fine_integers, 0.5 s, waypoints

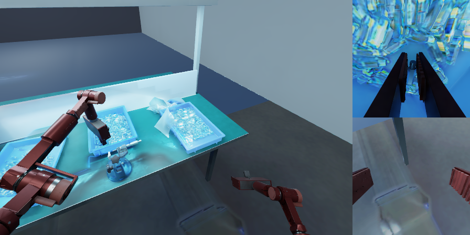R 631 -379 -182, 66 3 -75, 1 -100 -2, 92. L 733 409 15, 1 -1 -100, -64 -77 0, 10. Base. Camera 138 -1 644, 79 0 -61, 0 -100 0
63142,-37873,-18229,-29147,-31,-10982,9200,73314,40855,1484,29469,-10739,164,952,0,0,0

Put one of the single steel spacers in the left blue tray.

63156,-37863,-18212,-29145,-30,-10998,9200,69707,37857,11520,31078,-4227,231,0,0,0,2
